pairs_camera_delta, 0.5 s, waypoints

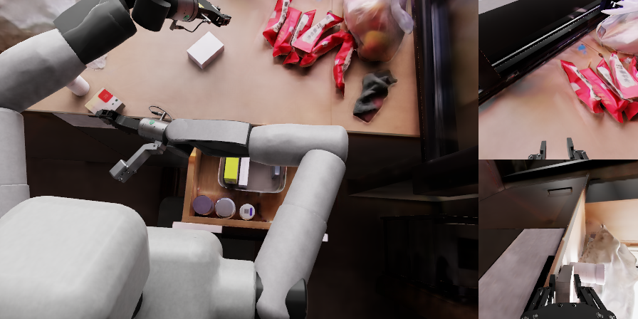R -361 -112 781, -89 -27 37, -24 -41 -88, 27. L -47 -381 760, 47 -30 83, 71 69 -15, 32. Camera 759, 0 -22 -98

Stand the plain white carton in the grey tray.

R: position x=-3 y=-3 z=-9 rotation rx=+0.5 ry=+0.0 rz=-0.4 grip=-11 | L: position x=+0 y=+0 z=+0 rotation rx=-0.1 ry=+0.0 rz=+0.0 grip=-1
